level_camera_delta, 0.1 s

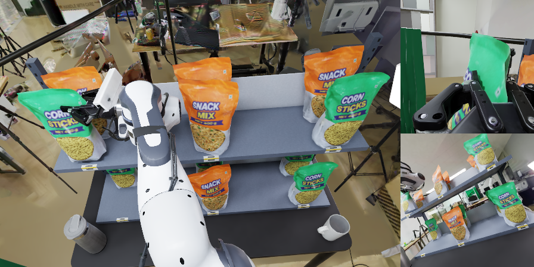R -423 479 525, -100 -2 9, 9 -5 99, 30. Camera 1182, -4 77 64, 100 5 0

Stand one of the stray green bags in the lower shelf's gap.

R503500462500501500471
